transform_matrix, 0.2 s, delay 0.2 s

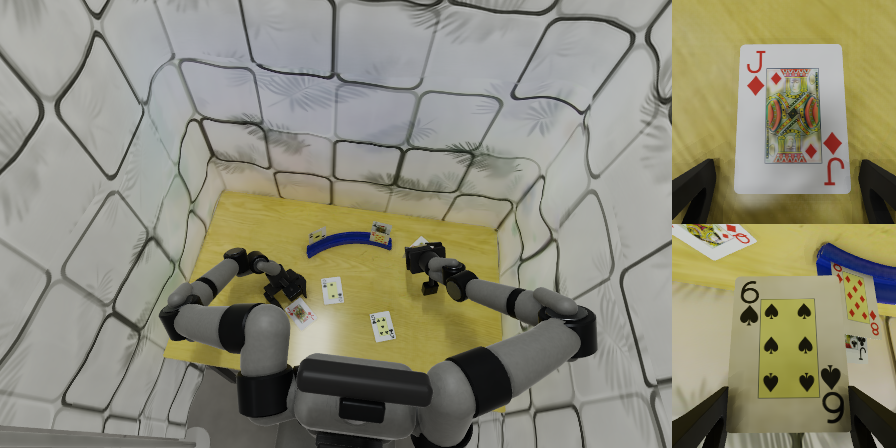R 467 -165 154, 73 24 -65, -33 95 -2, 62. L 300 188 13, -44 -47 -77, -72 69 -1, 78. Camera -83 43 1210, 49 3 -87, 11 -99 3
right matrix: -0.606 -0.325 0.726 0.467 -0.223 0.945 0.238 -0.165 -0.764 -0.017 -0.645 0.154; gripper: 0.062
left matrix: -0.540 -0.720 -0.437 0.300 -0.548 0.694 -0.467 0.188 0.639 -0.013 -0.769 0.013; gripper: 0.078

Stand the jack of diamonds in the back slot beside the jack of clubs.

right matrix: -0.606 -0.323 0.726 0.467 -0.222 0.946 0.236 -0.165 -0.764 -0.018 -0.645 0.154; gripper: 0.056
left matrix: -0.535 -0.725 -0.434 0.298 -0.552 0.688 -0.470 0.187 0.640 -0.011 -0.769 0.010; gripper: 0.072
